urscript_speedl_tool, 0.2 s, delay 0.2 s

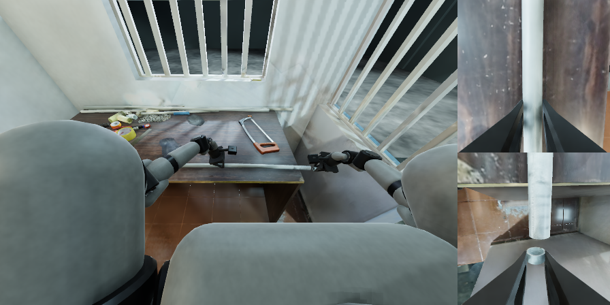R 465 607 471, -19 95 26, 6 -25 97, 20. L -34 605 495, 34 94 0, -2 1 -100, 21. Base. Camera 622, 0 72 70, 100 0 0

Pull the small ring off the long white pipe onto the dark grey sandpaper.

speedl(in_tool([-0.025, -0.004, -0.001, 0.01, -0.01, 0.01]), a=5) # right
rq_move(255) # right
speedl(in_tool([0.000, 0.000, 0.000, 0.00, 0.00, 0.00]), a=5) # left
rq_move(255) # left
set_base([0.000, 0.000, 0.00])
